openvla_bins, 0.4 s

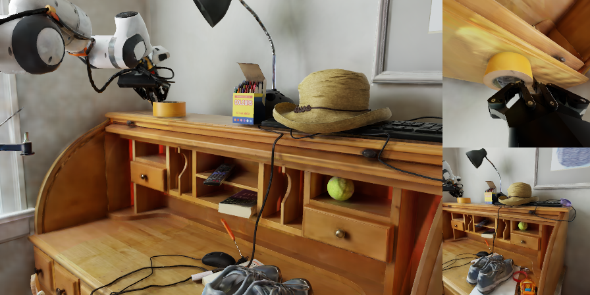R -229 -156 1312, 15 70 70, -96 -6 26, 25. Camera 528, 0 -99 -17

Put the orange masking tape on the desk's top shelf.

128 128 128 127 128 127 0
